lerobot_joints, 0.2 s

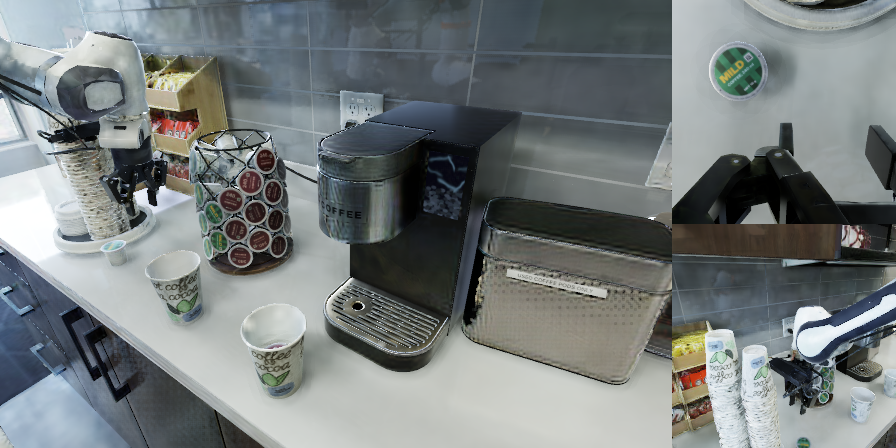R joints 29 3 -8 -122 13 128 96, 512 235 122, -2 17 -98, 99 12 0, 50. Camera 175 -558 474, 70 53 -48, 59 -80 -2
{"j1.pos": 28.9, "j2.pos": 2.9, "j3.pos": -7.8, "j4.pos": -122.0, "j5.pos": 12.6, "j6.pos": 127.7, "j7.pos": 96.1, "grip.pos": 57}

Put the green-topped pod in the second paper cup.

{"j1.pos": 28.8, "j2.pos": 2.9, "j3.pos": -7.7, "j4.pos": -122.0, "j5.pos": 12.6, "j6.pos": 127.7, "j7.pos": 96.1, "grip.pos": 59}
